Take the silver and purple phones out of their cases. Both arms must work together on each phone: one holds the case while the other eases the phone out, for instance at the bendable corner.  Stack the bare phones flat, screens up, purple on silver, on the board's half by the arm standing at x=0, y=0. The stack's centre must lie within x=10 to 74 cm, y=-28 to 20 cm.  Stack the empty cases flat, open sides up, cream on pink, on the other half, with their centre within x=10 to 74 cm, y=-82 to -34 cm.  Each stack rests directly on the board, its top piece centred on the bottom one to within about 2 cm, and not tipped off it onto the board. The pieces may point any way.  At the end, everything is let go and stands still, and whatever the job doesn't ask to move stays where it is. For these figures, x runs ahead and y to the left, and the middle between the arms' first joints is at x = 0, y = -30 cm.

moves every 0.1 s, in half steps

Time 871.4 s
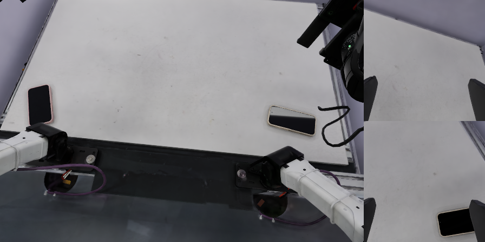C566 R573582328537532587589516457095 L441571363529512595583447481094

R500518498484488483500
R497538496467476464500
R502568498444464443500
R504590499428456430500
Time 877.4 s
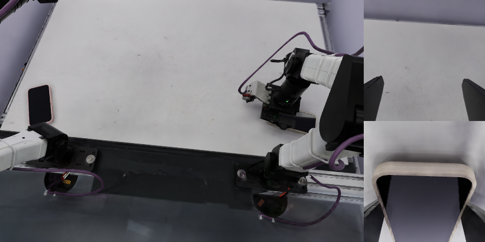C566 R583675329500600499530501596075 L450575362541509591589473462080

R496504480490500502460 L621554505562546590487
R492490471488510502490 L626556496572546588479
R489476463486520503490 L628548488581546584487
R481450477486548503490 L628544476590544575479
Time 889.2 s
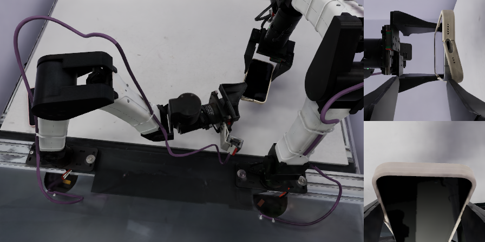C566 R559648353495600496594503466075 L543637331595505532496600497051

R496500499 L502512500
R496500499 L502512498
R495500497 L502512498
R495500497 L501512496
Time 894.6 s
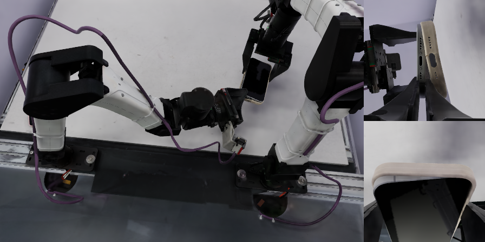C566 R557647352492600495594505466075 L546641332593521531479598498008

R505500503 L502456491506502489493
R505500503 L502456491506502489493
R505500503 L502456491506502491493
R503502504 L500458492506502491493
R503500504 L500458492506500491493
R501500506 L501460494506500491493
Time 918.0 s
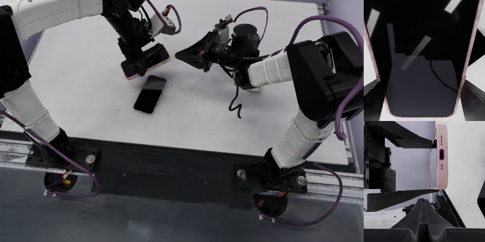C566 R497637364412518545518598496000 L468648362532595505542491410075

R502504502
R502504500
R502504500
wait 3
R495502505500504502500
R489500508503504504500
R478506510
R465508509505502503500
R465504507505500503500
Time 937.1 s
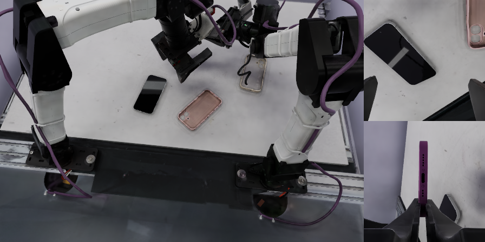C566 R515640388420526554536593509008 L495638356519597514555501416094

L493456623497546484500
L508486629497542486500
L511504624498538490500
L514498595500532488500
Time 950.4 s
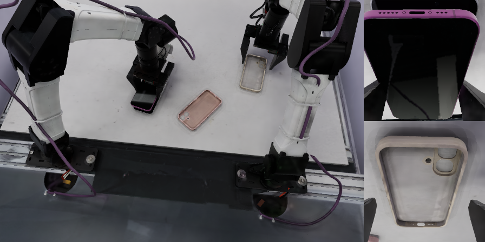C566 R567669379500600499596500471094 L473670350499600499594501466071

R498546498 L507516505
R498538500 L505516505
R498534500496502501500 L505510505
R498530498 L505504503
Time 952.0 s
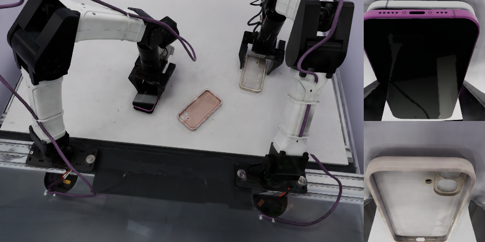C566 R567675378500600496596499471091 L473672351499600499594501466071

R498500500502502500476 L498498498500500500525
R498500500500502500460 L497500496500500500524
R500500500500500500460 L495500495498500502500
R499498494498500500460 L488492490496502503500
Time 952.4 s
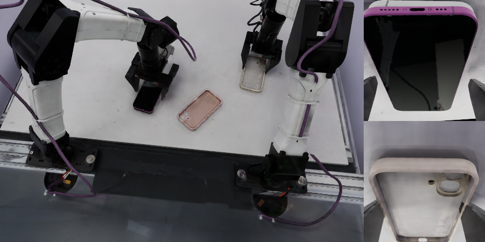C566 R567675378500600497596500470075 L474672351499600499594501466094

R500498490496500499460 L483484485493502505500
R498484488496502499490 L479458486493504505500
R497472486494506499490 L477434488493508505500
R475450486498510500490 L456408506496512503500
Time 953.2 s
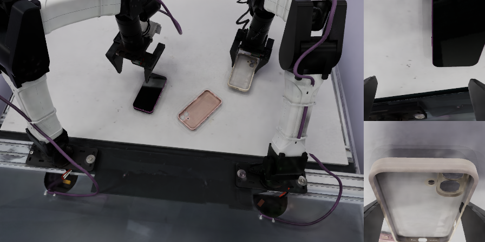C566 R553669375500600497593499464075 L460652357499600499593500463094

R354428418506520501490 L342410514493510503500
R364452406504524501490 L354416503496510501500
R374472404504526501490 L368416501498508500500
R389486399505524503490 L398434497500506500500
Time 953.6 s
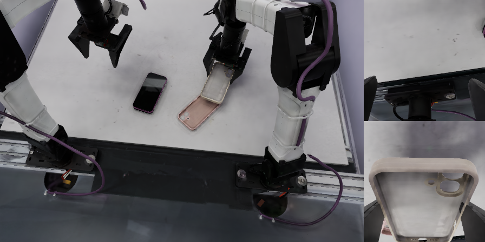C566 R533665361501600496592498460075 L441641361499600499593500464094

R398494401507520503490 L424450494500504500500
R418502414507514505490 L455472488498506500500
R436508429507510505490 L475486488498506500500
R463514456507510505490 L488492490498506500500
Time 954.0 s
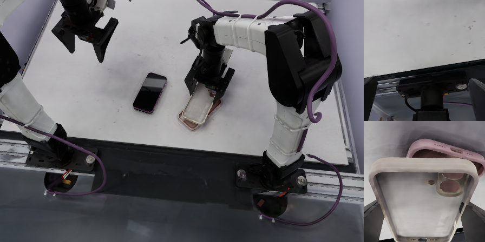C566 R518668343502600496590496457075 L432635361499600499593500463094

R481518477505508503490 L491494494
R493510495505506503490 L491494494
R499504504505504503490 L491494496
R501498506 L493494495
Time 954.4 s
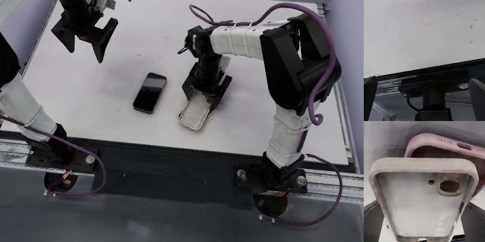C566 R516672341502600497589497454075 L432635361499600499593500462094

R502494502 L493494495
R504492501 L495498497
R504492501
R504492501502502500520
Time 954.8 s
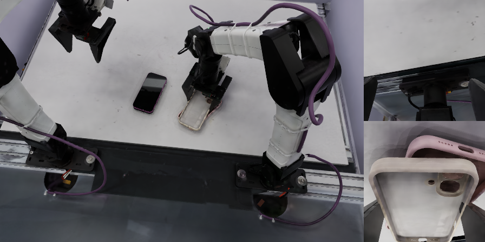C566 R516672341502600497589497454075 L431634360500600499592500462094

R504492501502502500520
R506492499500502500519
R507492495
R512482488495498497500
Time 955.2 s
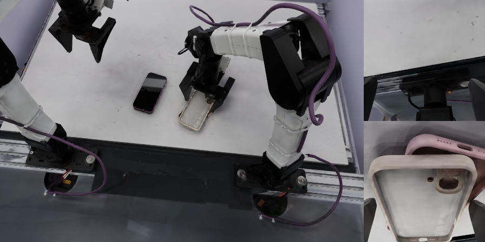C566 R516672341502600497589497454094 L431634360500600499592500462094

R516476479491494496500
R521448484491482496500
R528422487491468496500
R551394513496444501500
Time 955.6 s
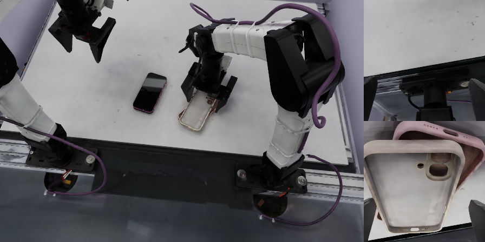C566 R519667339504600494591494459094 L431634360500600499592500462094

R576378536499426504500
R617384547499410504500
R646396548494398503500
R661408534492390502500
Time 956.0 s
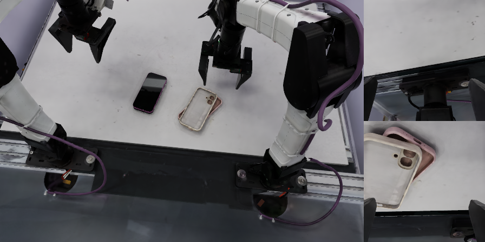C566 R534652349501600497600499490094 L431634360499600499592500462095

R666410527492386502500
R656412517496394501500
R647414511498404500500
R615428503500426500500
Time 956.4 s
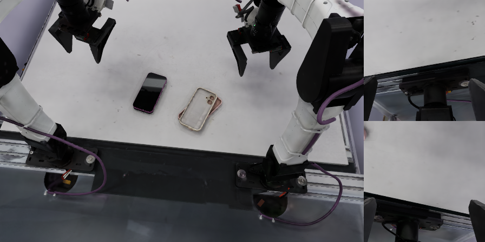C566 R557641354500600497595501530094 L431634360499600499592500462095

R586438500502444500500
R548458497502460500500
R524472495500472500500
R510478498500480500500
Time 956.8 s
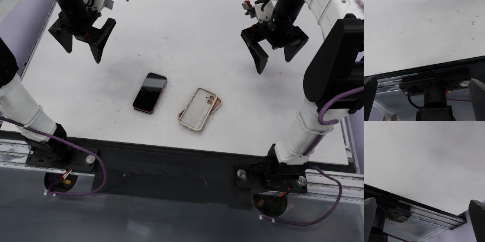C566 R565637354500600497590501544094 L431634360499600499592500462095

R506480499502486500500
R502480502502490500500
R502482502502492500500
R502482502502494500500
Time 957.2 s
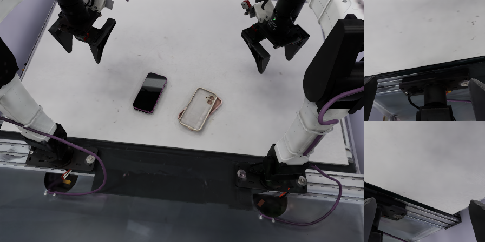C566 R566636354500600497588501548094 L431634360499600499592500462095

R502488500
R502494498
hold
hold
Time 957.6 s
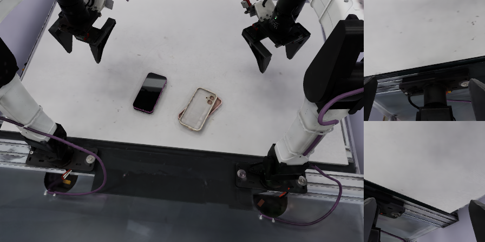C566 R566635353500600497587501549094 L431634360499600499592500462095

hold
hold
hold
hold
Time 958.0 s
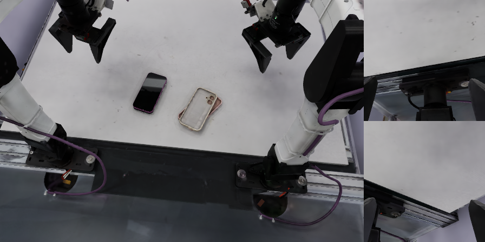C566 R566635353500600497587501549094 L431634360499600499592500462095

hold
hold
hold
hold
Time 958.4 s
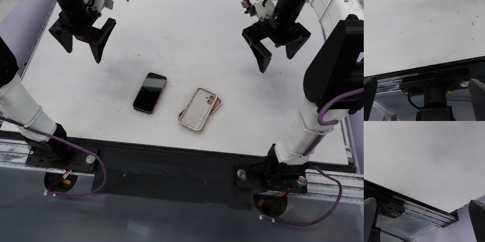C566 R566635353500600497587501549094 L431634360499600499592500462095

hold
hold
hold
hold
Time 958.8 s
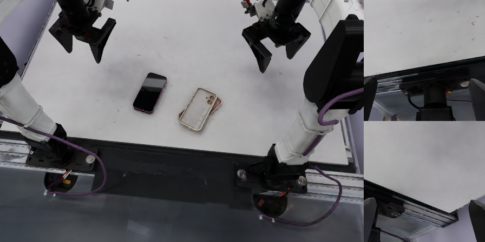C566 R566635353500600497587501549094 L431634360499600499592500462095

done
